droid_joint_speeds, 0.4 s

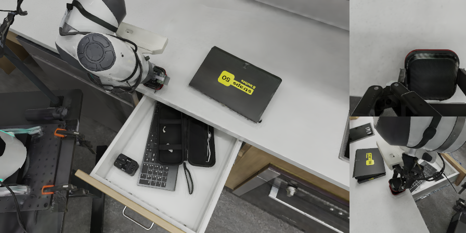R joints 14 7 6 -140 65 158 79, 509 208 46, 23 46 -86, 88 -47 -1, 68. Camera 557 -244 658, 2 44 -90, 100 -6 -1

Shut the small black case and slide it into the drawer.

[0.36, 0.15, -0.36, 0.28, -1.57, -0.39, 1.51, 0.65]
